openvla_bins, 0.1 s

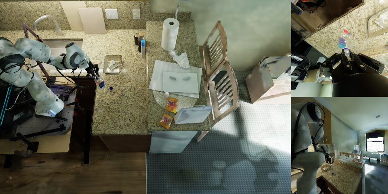R -386 -161 1635, 37 57 73, 43 -81 41, 22. Camera 1641, 1 -45 -89

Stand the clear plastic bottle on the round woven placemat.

133 126 123 127 126 127 1
